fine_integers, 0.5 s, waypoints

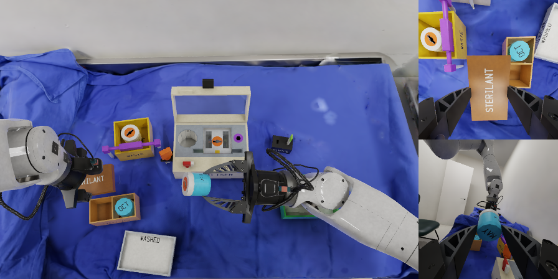R 268 22 189, 2 99 14, 97 -6 25, 47. L 303 315 95, 7 -4 -100, -99 -15 -6, 68. Camera 115 21 825, 37 0 -93, -1 -100 0
26831,2177,18925,-9993,-12681,-14903,4729,30341,31512,9511,-23663,20430,-1266,6778

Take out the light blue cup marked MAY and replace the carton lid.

26862,2144,18881,-9890,-12709,-14917,277,24438,26037,8326,-23610,20571,105,2648
